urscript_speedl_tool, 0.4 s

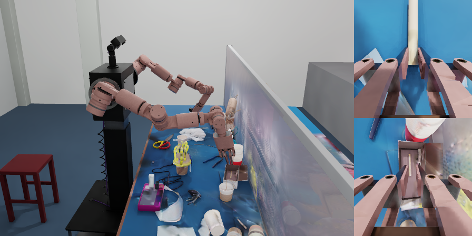R 270 765 1453, 28 92 28, 95 -22 -23, 13. L 87 851 2222, -44 86 25, 49 -1 87, 16. Camera 870, 0 34 94, 100 0 0

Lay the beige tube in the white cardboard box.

speedl(in_tool([0.054, -0.038, -0.016, 0.02, -0.06, 0.64]), a=5) # right
rq_move(115) # right
speedl(in_tool([0.033, -0.011, -0.072, 0.01, -0.04, -0.10]), a=5) # left
rq_move(215) # left
